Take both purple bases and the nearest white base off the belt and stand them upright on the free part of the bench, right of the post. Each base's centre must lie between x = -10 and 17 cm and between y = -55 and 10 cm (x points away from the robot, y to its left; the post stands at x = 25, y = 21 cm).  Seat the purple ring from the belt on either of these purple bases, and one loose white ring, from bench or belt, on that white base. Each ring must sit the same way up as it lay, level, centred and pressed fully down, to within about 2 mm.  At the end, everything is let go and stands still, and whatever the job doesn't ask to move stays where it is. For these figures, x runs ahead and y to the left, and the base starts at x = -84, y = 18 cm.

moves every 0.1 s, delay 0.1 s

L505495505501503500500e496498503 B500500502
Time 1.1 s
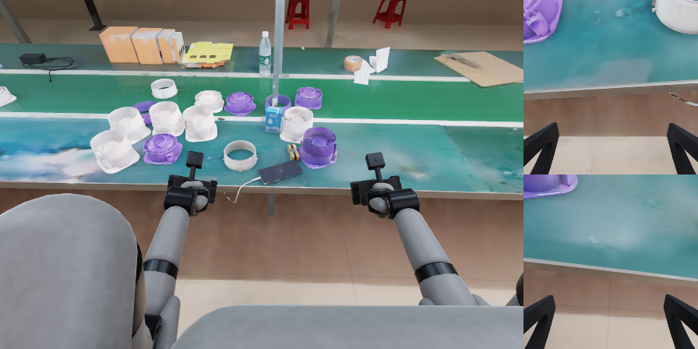C547 R580660382513564576598479501089e570608263 L444660383490565576598519498089e451609265

R500497501 L519482516502510499500e486490510
R500497502 L537466527503520498500e472478519
L545451531504528499500e461464527
R500498501 L541449522501532501500e453451530
R500497502 L529457504495532503500e450438528
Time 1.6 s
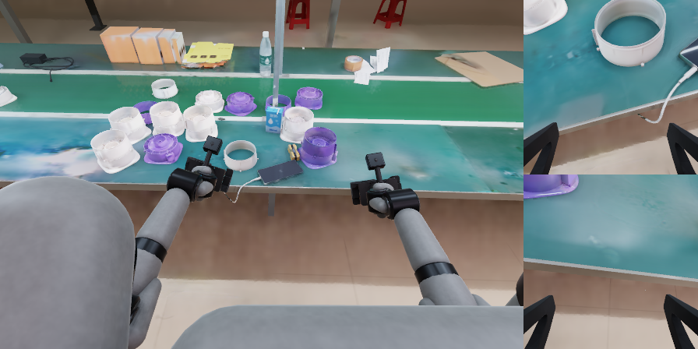C547 R580660382513564576598479501089e570608263 L460651390511563577595515473089e442602271

R500498501 L506467488491528505500e450428522
L480472476488522506500e454422513
L457476468485515507500e460420503
L443475466485508506500e468424494
L442473469488502504500e477435488
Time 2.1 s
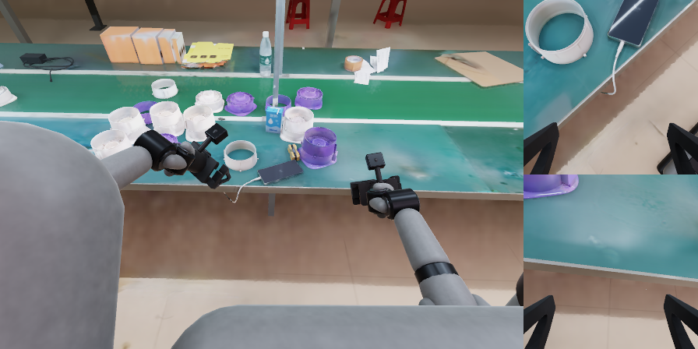C547 R580660382513564576598479501089e570608263 L463638378540579546570506429089e419566279

L450475475491499502500e484449486
L467482485495498501500e491469490
L485490495e496486495
L497496499
L502498500
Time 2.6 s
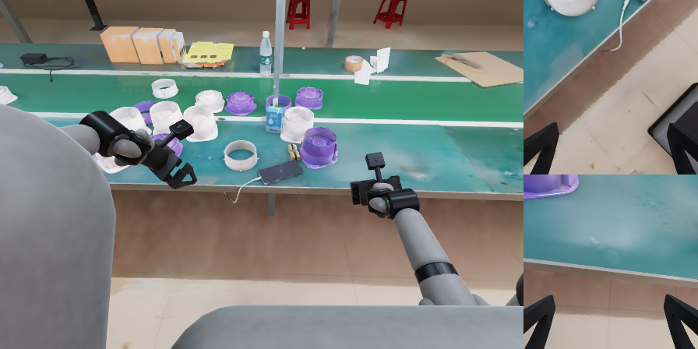C547 R580660382513564576598479501089e570608263 L445631369537585537571500429089e413547275

L501497501
L501497501
L501498501
hold
hold
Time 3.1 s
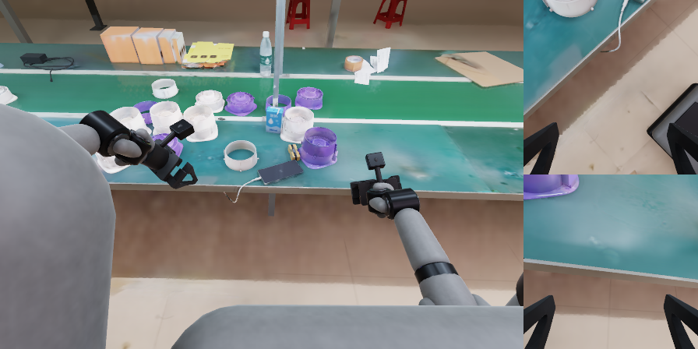C547 R580660382513564576598479501089e570608264 L445630369537585537571500429089e413547275

hold
R489494500499502501500
R478487500497503503500
R459478501496504505500
R449472502496506507500
R441466504496507508492e450503515
R440464503495507508492e441499517
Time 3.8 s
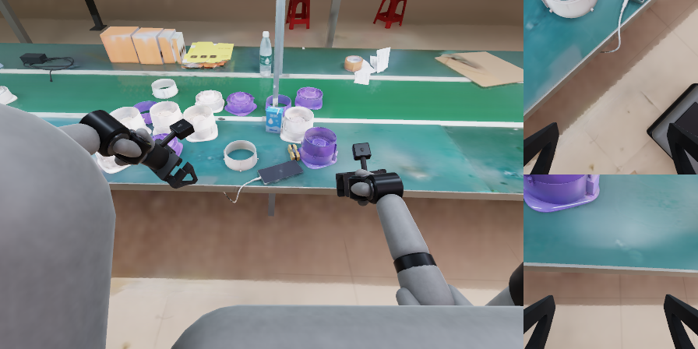C547 R565651381514570570599485495087e561609267 L445630369537585537571500429089e413547275

R439464502495507509492
R440467501495506509500
R451471501496506507495
R457474502497505506500e451483511
R469482501497503505500e459484507
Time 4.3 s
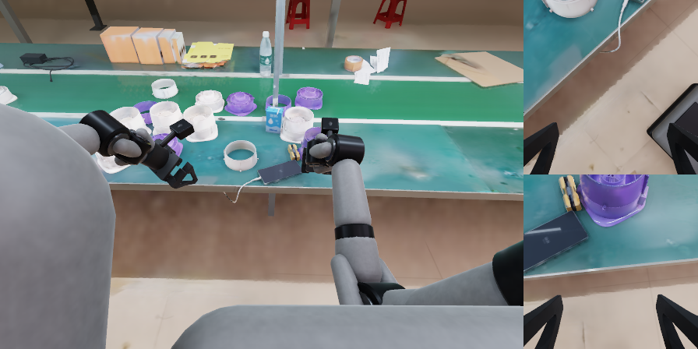C547 R539634383513576563599496484076e536605275 L445630369537585537571500429089e413547275

R472490499497501506500
R485499498498501503500
R495504497
R499504498
R500503499
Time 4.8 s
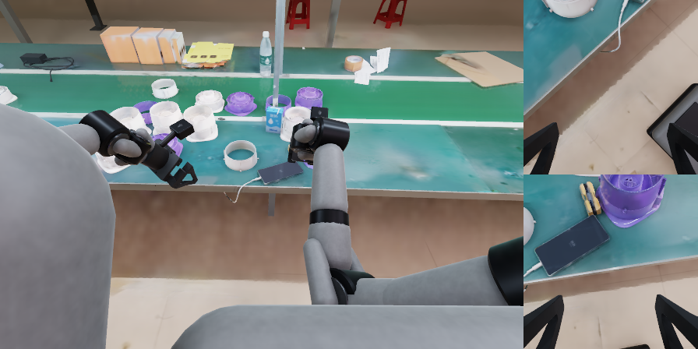C547 R530629383510578561598502482075e525601277 L445630369537585537571500429089e413547275

R500502499
R500502499
hold
hold
B505499500
B510499500
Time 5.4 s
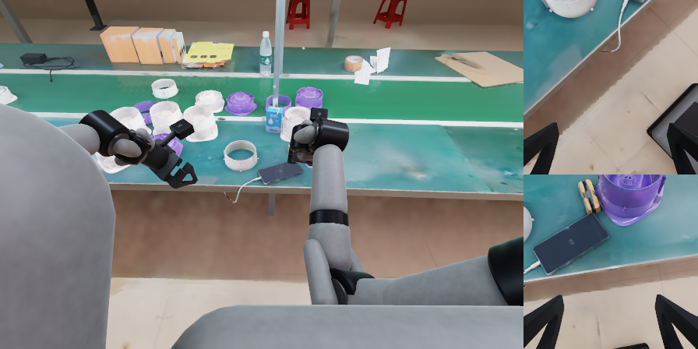C547 R530630383510579561598502482075e525601277 L445630369537585537571500429089e413547276

B514498500
B518497500
B519496500
B519496500
B519496500
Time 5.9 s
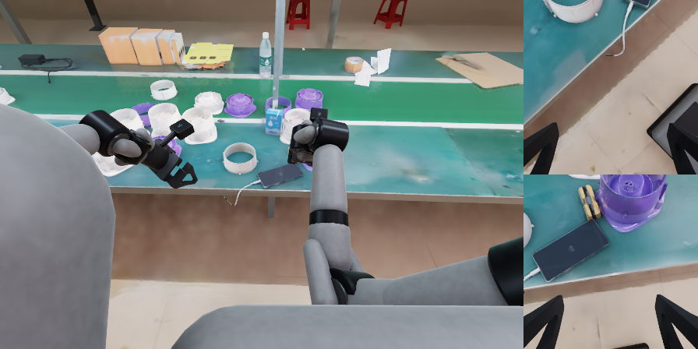C547 R534625386510579561598501483075e530596280 L449626371537585537571500430089e417542277

B519496500
B519496500
B519496500
B519496500
B519496500
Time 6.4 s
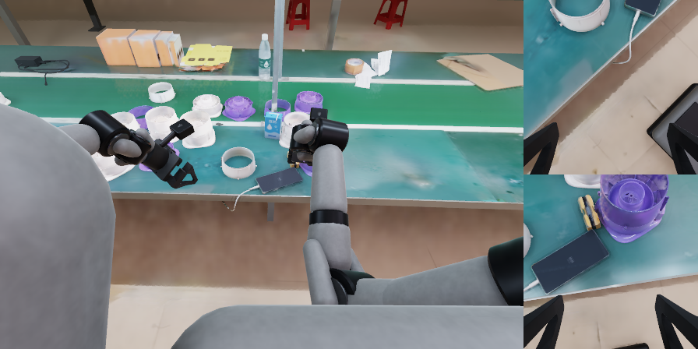C547 R533624386509579561599501484075e531595280 L449625370537585538572500431089e418541276

B519496500
B519496500
B518497500
B518497500
B518497500
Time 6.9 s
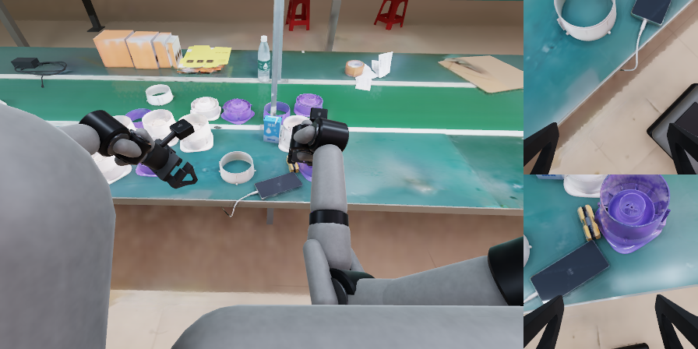C547 R536627384509579561599501483075e533598278 L452627369537585538572500430089e420544275

B519496500
B519496500
B519496500
B519496500
B519496500
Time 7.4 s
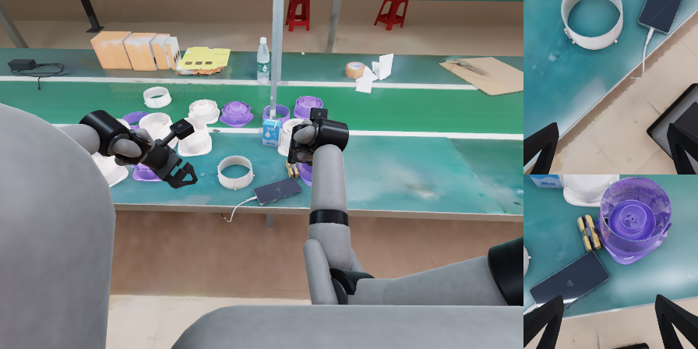C546 R533626389510579561598501482075e528597283 L448626375537585537571500429089e416542281

B519496500
B519496500
B519496500
B519496500
B519496500
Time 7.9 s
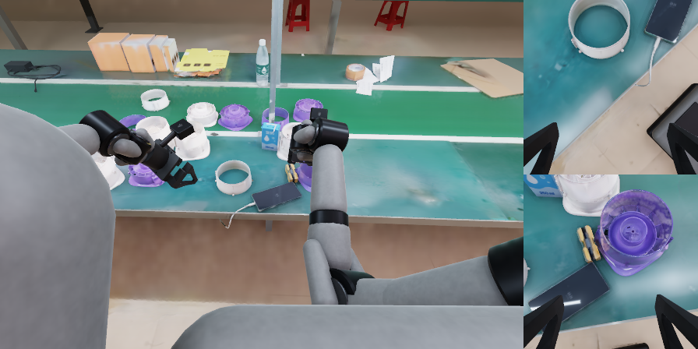C546 R533623389510579561598501483075e529594283 L448623374537585537571500430089e416540280

B519496500
B519496500
B519496500
B519496500
B519496500
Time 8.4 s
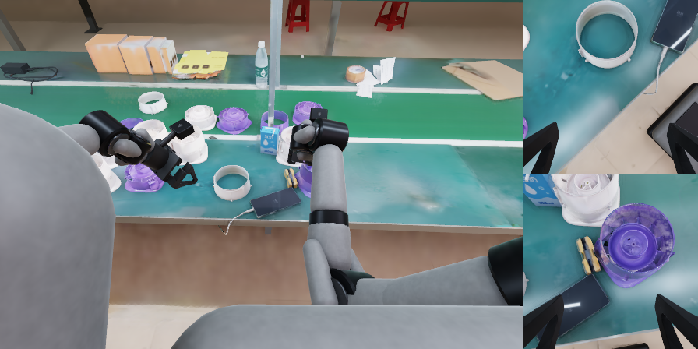C546 R534626385510579561598501482075e530597278 L450626370537585537571500429089e417543277

B519496500
B519496500
B519497500
B518497500
B518497500
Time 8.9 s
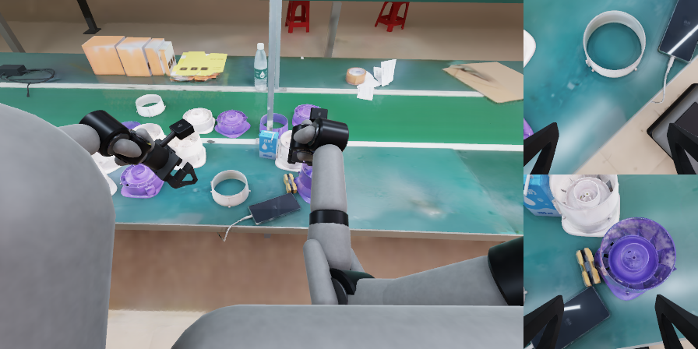C546 R533625385510579561598501482075e529596279 L448626371537585537571500430089e416542277

B518496500
B519496500
B519496500
B519496500
B519496500
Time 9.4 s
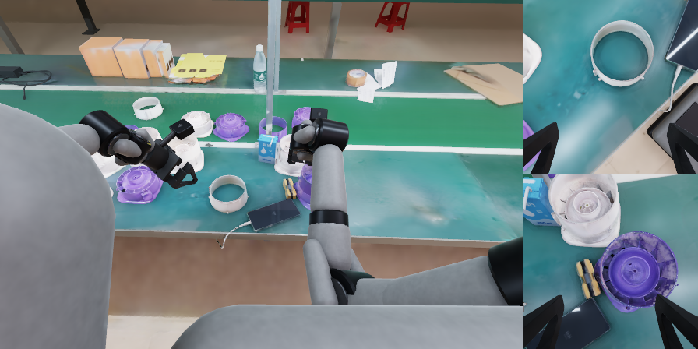C546 R534623384510579561598501482075e529593278 L449623370537585537570500429089e417539276

B519496500
B519496500
B519496500
B519496500
B519496500
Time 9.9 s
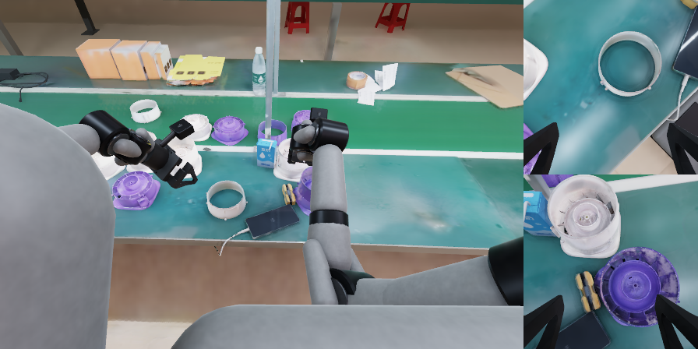C546 R535625386509579561599501483075e532596280 L451625371537585538571500430089e419541277

B519496500
B519496500
B519496500
B519496500
B519496500
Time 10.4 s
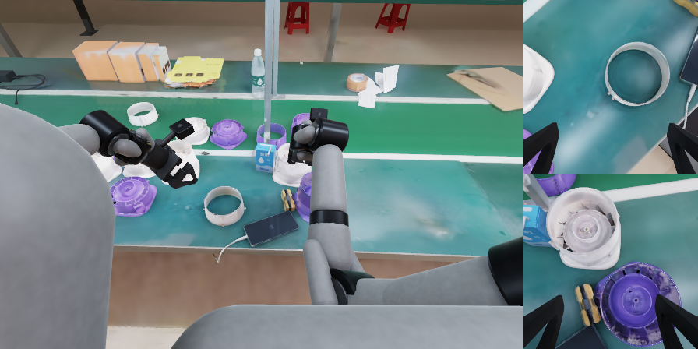C546 R528623386510579561598501482075e524594280 L443623371537585537571500430089e411540277

B519497500
B519497500
B519497500
B519496500
B519496500
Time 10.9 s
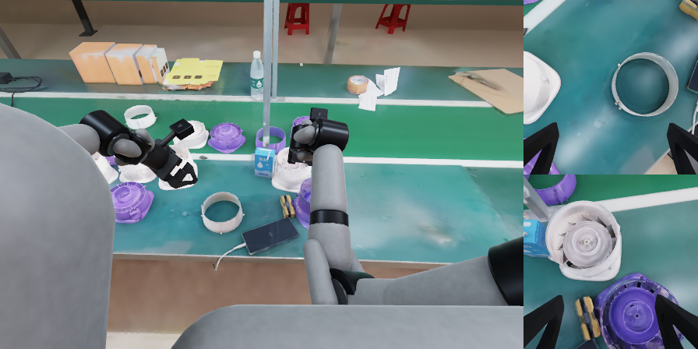C546 R534625388510579561598501482075e530596282 L449625373537585537571500430089e417542279

B519496500
B519496500
B518496500
B518496500
B518496500
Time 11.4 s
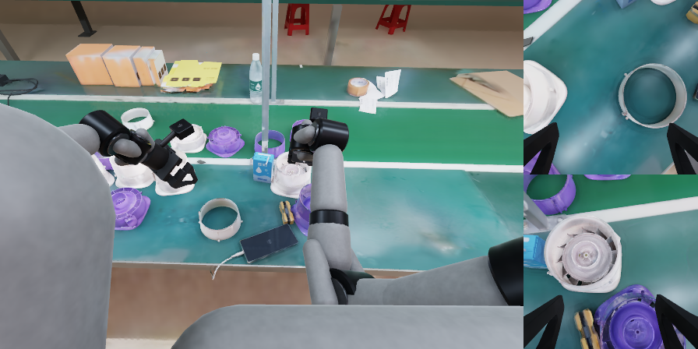C546 R533624388510579561598501482075e529594282 L448624373537585537571500430089e416540280

B519496500
B519496500
B519496500
B519496500
B519496500
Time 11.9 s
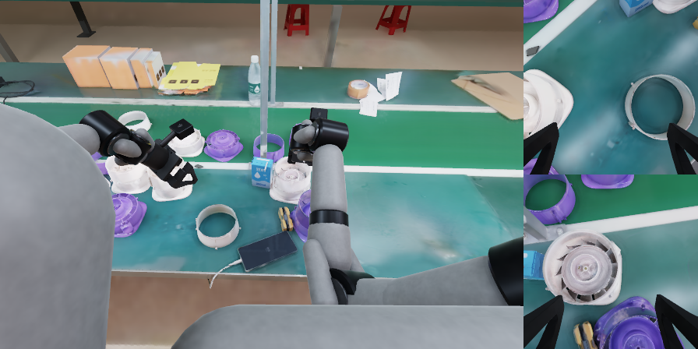C546 R533624385510579561598501482075e529595279 L449624371537585537571500429089e416541277

B519496500
B519496500
B519496500
B519496500
B519497500
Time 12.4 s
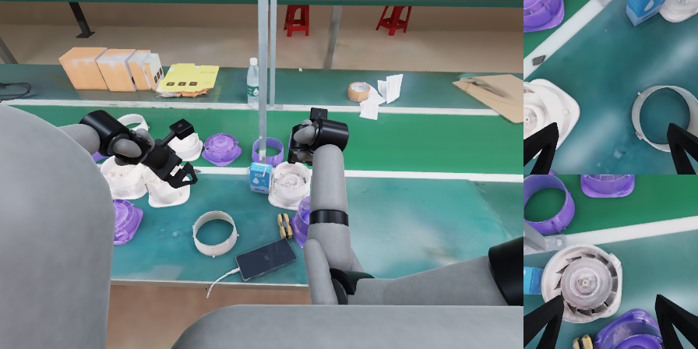C545 R534623387511579561598501481075e528593281 L449623374538585537570500429089e416539281

B519497500
B519497500
B519496500
B519496500
B519496500
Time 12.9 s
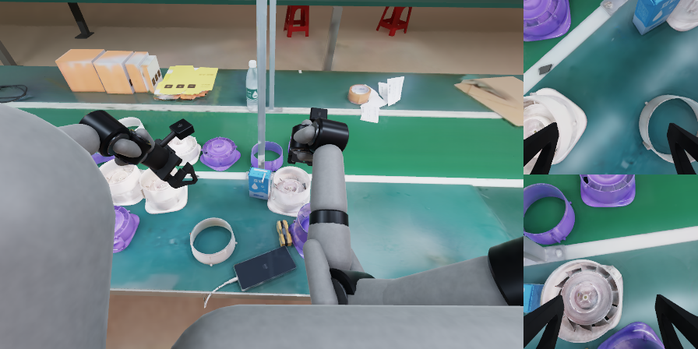C546 R534624382509579561599501483075e530595276 L449625366537585538571500430089e418541273

B519496500
B519496500
B519496500
B519496500
B519496500
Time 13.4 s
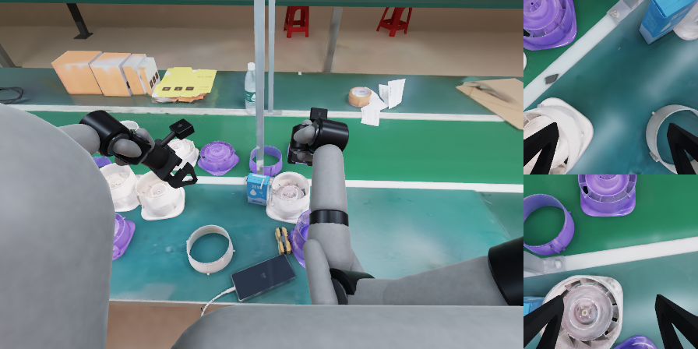C546 R537624387510579561599501483075e533595281 L453624372537585537571500430089e421541278

B518496500
B518496500
B519496500
B519496500
B519496500
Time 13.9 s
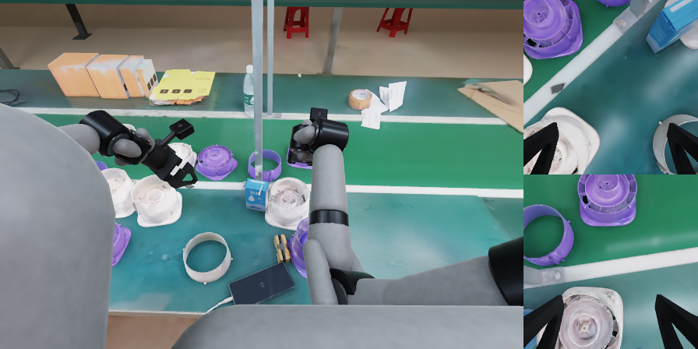C546 R537625387510579561598501482075e532596280 L452625372537585537571500429089e420542279

B519496500
B519496500
B519497500
B519497500
B519496500
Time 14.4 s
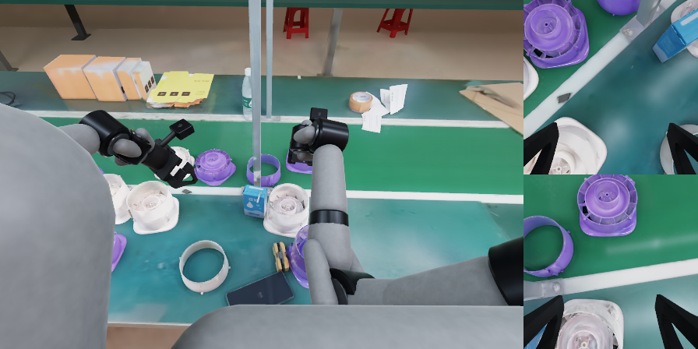C547 R533627386510579561598501482075e529597280 L449627371537585537571500429089e416543278

B519496500
B519496500
B519496500
B519496500
B519496500
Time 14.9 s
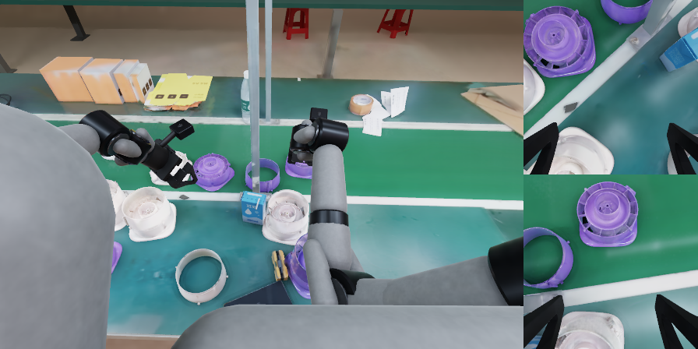C547 R535626387509579561599501483075e532597281 L450626372537585538572500430089e419543278

B519496500
B519496500
B518496500
B518496500
B518496500
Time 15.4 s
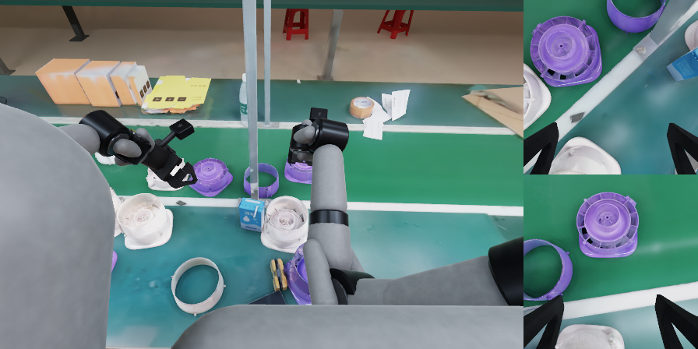C546 R534624386510579561598501482075e529595280 L450625372538585537570500429089e417541279

B519497500
B519497500
B519497500
B519496500
B519496500
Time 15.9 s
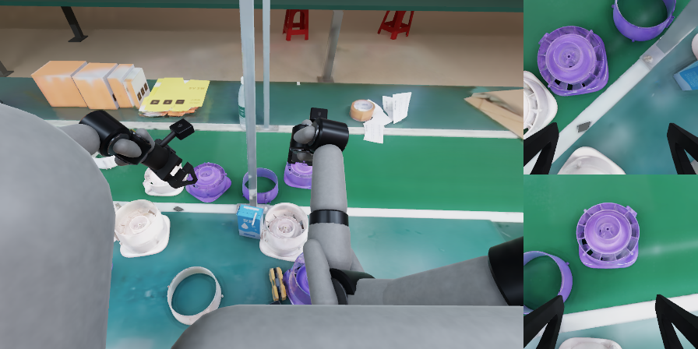C546 R533628385509579561599501483075e530598279 L449628369537585538572500430089e417544276

B519496500
B519496500
B519496500
B519496500
B519496500
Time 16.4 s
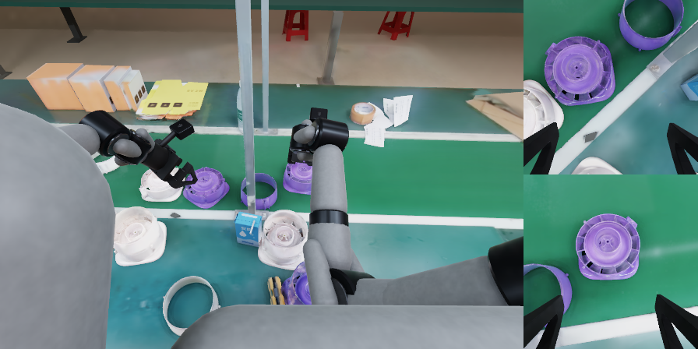C546 R536628385510579561598501482075e532599279 L452629371537585537571500429089e419545277

B519496500
B519496500
B519496500
B519496500
B519496500
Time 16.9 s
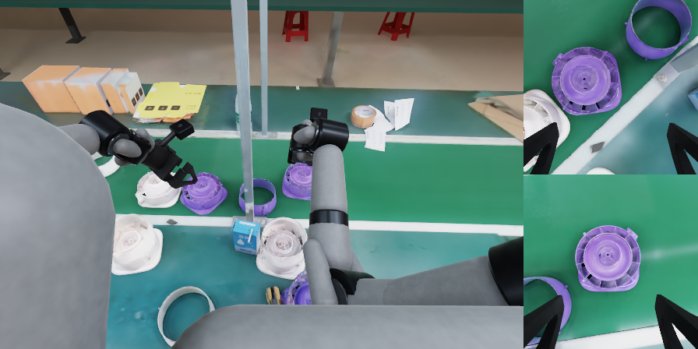C546 R532624393510579561598501482075e528595287 L448624378537585537571500429089e416541285

B519496500
B519496500
B518496500
B518497500
B518497500
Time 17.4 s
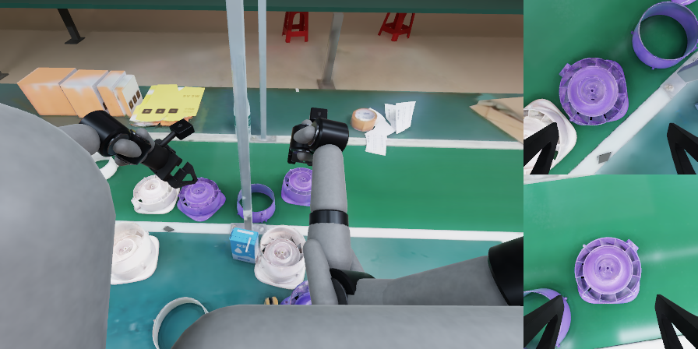C546 R538621384510579561598501483075e534592278 L453621369537585537571500430089e421538276

B519497500
B519496500
B519496500
B519496500
B519496500
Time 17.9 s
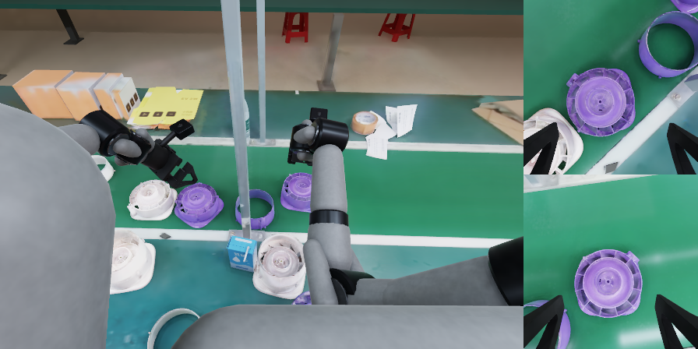C546 R534628387510579561598501482075e530599281 L449628372537585537571500430089e417545278

B519496500
B519496500
B519496500
B514497500
B509498500
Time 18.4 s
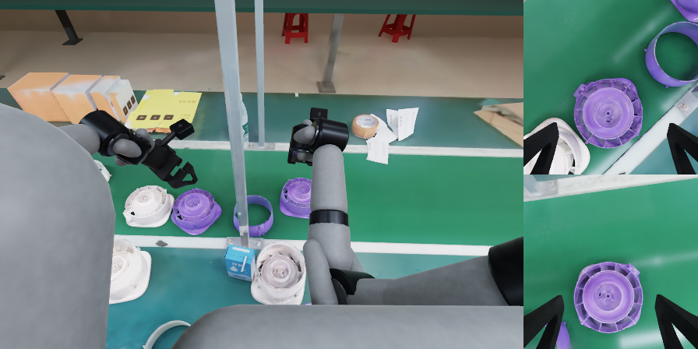C546 R535623388509579561599501483075e532594281 L451623372537585538571500430089e419540278

hold
hold
hold
hold
R500507500e500507500 L500507500e500507500
R500515500e500514500 L500514500e500514500
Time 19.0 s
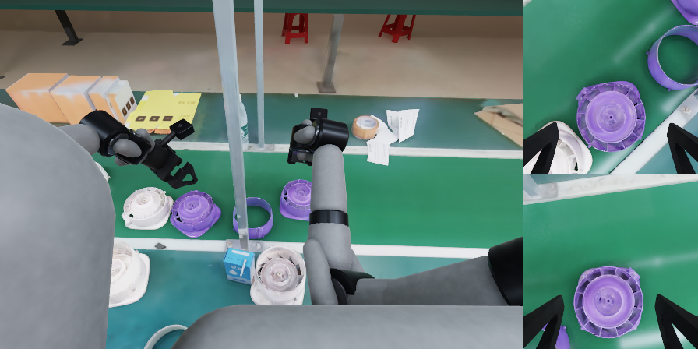C546 R539624384510579561598501483075e535596278 L455624369537585537571500430089e422542275

R500521500e501520500 L499520499e500520499
R500521499e500521500 L500524497e500521499
R501522499e500524500 L499524498e500522500
R501523500e500523500 L499523499e500522500
R501522500e500522500 L499521501e500522500
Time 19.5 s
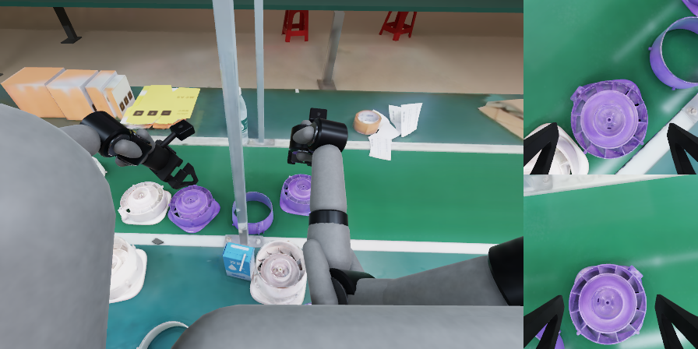C545 R539623385510579561598501483075e535593279 L455623370537585537571499430089e423539277

R500521500e500522500 L499521501e500522500
R500521500e500522500 L499522500e500522499
R501516500e500516500 L499516499e500516499
R501510499e500510500 L499510500e500509499
R500505500e500506500 L498505500e500505500
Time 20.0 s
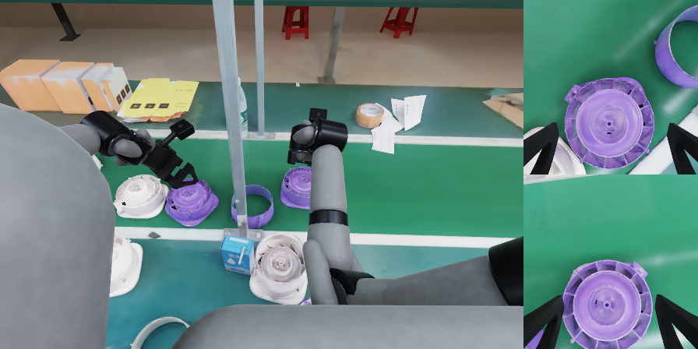C546 R537625383510579561598501482075e532596277 L453626368538585537571499429089e420542275

R501505500e500505500 L499504500e500504499
R501504500e500506500 L499505499e500504500
R500505500e500507500 L500505499e500504500
R501505500e500506500 L499505500e500505500
R501504500e500505500 L498504500e500504499
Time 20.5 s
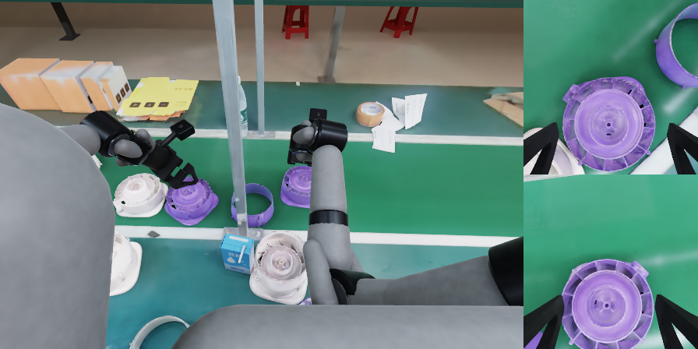C546 R534625386510579561598501483075e531595279 L450625370537585537571499430089e418541277

R501503500e500505500 L498504500e500504499
R501504499e500505500 L499505499e500505499
R501505499e499506500 L500506499e500505500
R501505500e499507501 L500505499e500504500
R500506500e499508501 L500505499e500504500
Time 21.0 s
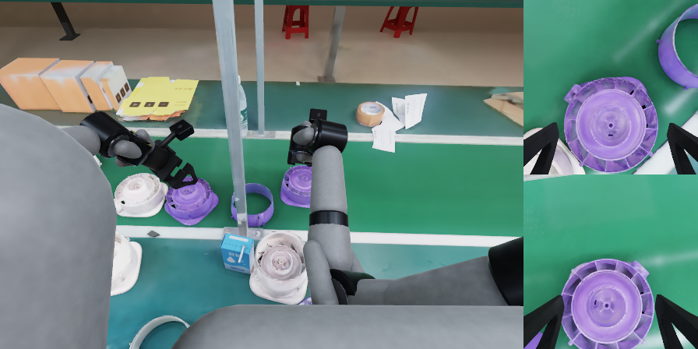C546 R534625385510579561598501483075e531595279 L450625371537585538571500430089e418542277

R500506500e500507501 L499505500e500505500
R501504500e500505500 L499504500e500504499
R501502500e500503501 L498503499e500502499
Re499503501 L499503499e500502499
Re499503501 L499503499e500502499
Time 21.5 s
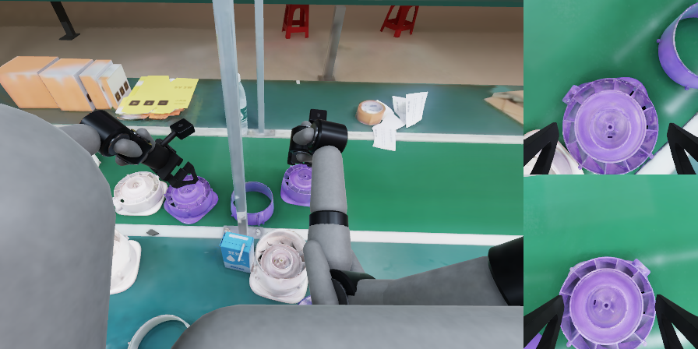C546 R533629389511579561598501482075e529599283 L449628375538585537571500429089e416545281

Re500503501 L499503499e500502499
Re500503501 L499502499e500501499
L499502499
L499502499
L499502499
L500502499
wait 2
R499512498 L498512499500500500485
R497523497 L496524498500500500485
R497537495 L496536498500500500491
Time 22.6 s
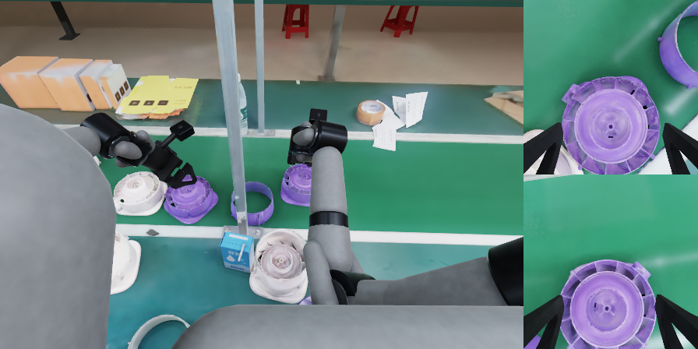C546 R533628390511578562598501481075e529599283 L449629375538585537571500429082e416545281

R497543494 L500539498
R499534496e489502493 L503531500
R499526497e487499495 L503522501
R498512499499500501490 L502510503501500500491
R496503501500499501490 L501503503501500500491
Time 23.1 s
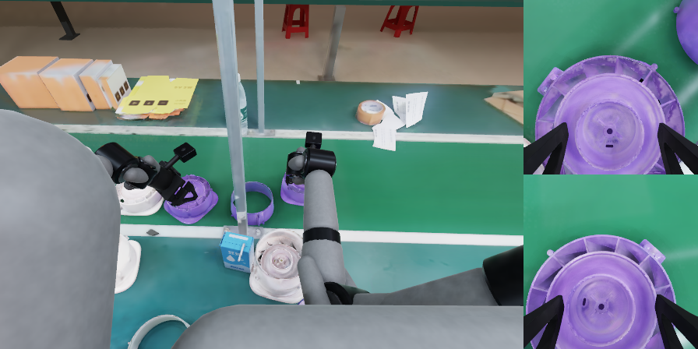C546 R533645387512579561598499482072e527601279 L447645373537585537571500429071e418554283

R498502500 L502502501
R498502500 L502501501
R498502500 L502501501
R499502500 L502502501
R499502500500500501460 L502501501500500500460
R498501500500500501460 L501502500500500500460
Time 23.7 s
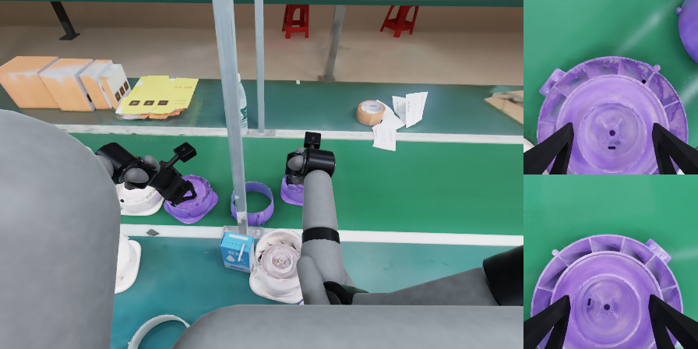C546 R532645388511579561598500482057e527601279 L447645374537585537571500429057e419555283

R500502500500500500460 L500502500500500500460
R500501500500500500460 L500501500500500500460
R501501500500500500460 L499501500500500500460
R500501500500500500460 L499501500500500500460
R500492500 L499492500
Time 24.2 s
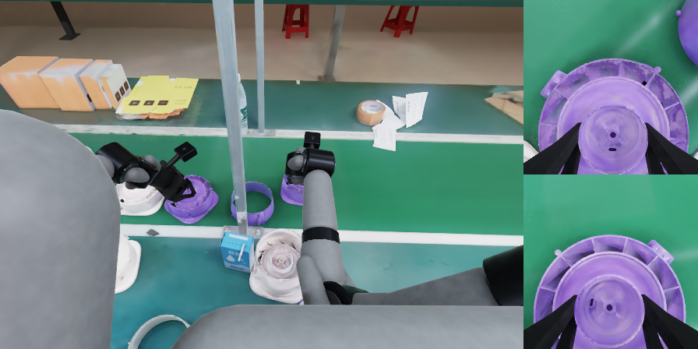C546 R532645388510579561598501482050e527601279 L448645374538585537571500429049e419554283

R500483500 L499483500
R501471500 L501470500
R499460503 L498459503
R500462504e490492507 L496462504
R501469504e489492506 L497470502
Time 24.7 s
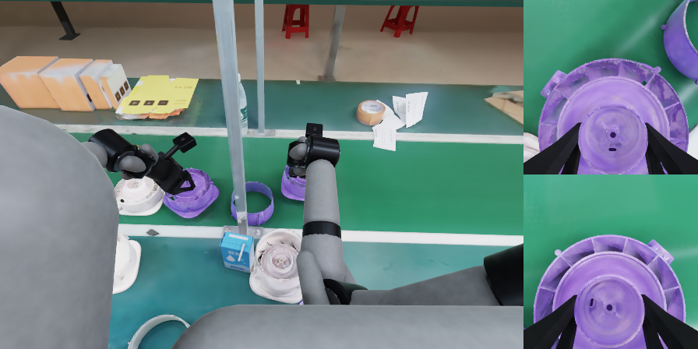C546 R532636387510580560598500483050e526600280 L449635374538585537570500429049e417549282

R499484502 L499485500
R499495500 L500493500
R499498500 L500497499
R499497500 L501497499
R499497500 L501497499
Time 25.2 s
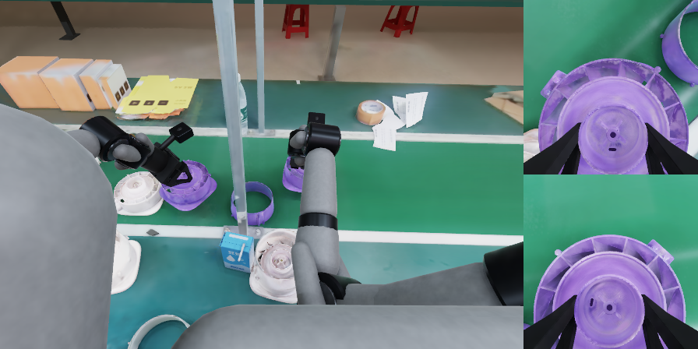C546 R532630388511579560598500482050e523598281 L448630375538585538570500429049e416546281

R499497500 L500497500
hold
hold
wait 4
R513498504500502500490 L501490498500509500490
R525495507500504500490 L501479496500519500490
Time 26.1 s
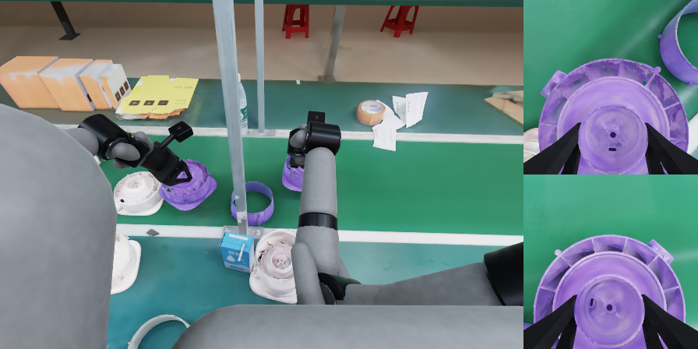C546 R532629388510579561598501482050e524598281 L449629374539585536569499427049e416544280

R545493505500508500490 L499471492502524501490
R555492501500509499490 L499470488502524501490
R564497493500513499490 L501475475501524501490
R566500488501516499490 L504479465500525501490
R564503483500518499490 L503484459500525501490
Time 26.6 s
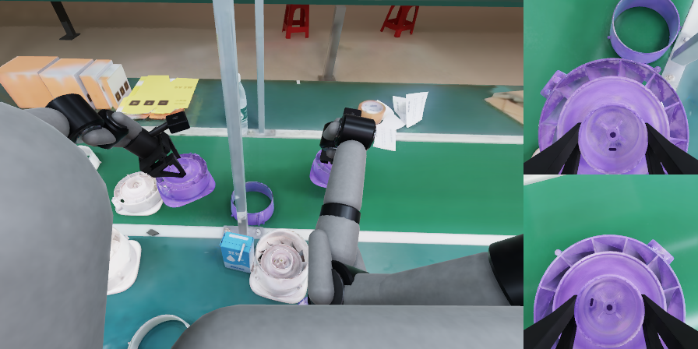C546 R553627388518579558595501469050e527597284 L450617367550584519537499407049e414537277

R563504480500519499490 L502487458501524502490
R562503478501519499490 L504492454501524501490
R561501476501518500490 L506494451501525501490
R559502472501514500490 L511496448501525501490
R557501471501511499490 L518496445500524501490
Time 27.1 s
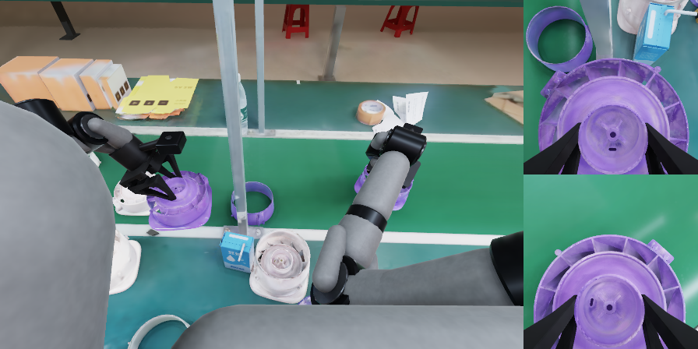C546 R586631376536580548580500440050e529597286 L454610344554584496493500400049e411527267

R556502468501506499490 L530496447500520501490
R555503464 L537496450501516501490
R554501459 L546497458502508500490
R552503455499499499490 L550499467
R550503452 L555500475
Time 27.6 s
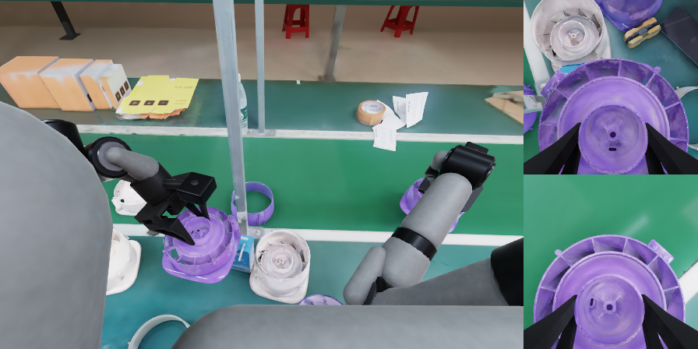C546 R615631356540579546574501433050e543604279 L474608315549584478462499407049e411521258

R549501450499498499490 L559500479
R546501449500498499490 L564502485502500500490
R544502448500498498490 L569502487502500499490
R542505447499497498490 L570502492502499498490e517523551
R541507449499496499490 L571502493e526523559
